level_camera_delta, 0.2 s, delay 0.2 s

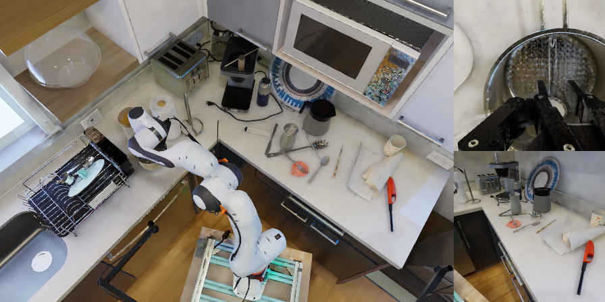R -385 1392 800, 1 100 5, -21 5 -98, 28. Camera 1502, 0 87 49, 100 0 0

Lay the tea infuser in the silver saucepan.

R528402465499499498499
